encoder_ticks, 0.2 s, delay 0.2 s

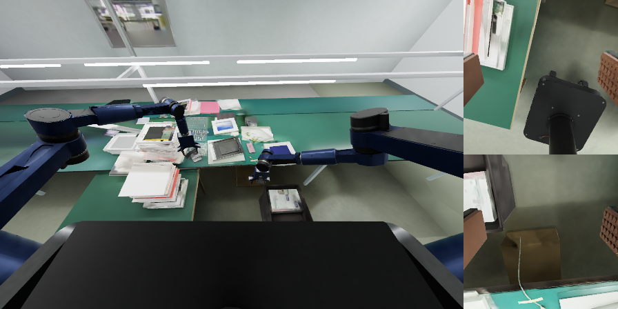R joints -30 84 -56 -106 -55 67, 439 -178 248, 0 1 -100, 4 100 1, 75. L joints 11 67 -47 86 -70 125, 564 276 428, 4 8 -100, 31 -95 -6, 75. Torso joints 417. Base. Camera 21 -1 1092, 63 1 -78, 0 -100 -1
1711,3004,1414,847,1423,2808,75,2175,2808,1510,3022,1251,3475,75,417,0,0,2048

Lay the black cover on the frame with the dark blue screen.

1711,3004,1414,847,1423,2808,75,2301,2993,1696,3018,1373,3420,75,417,0,0,2047
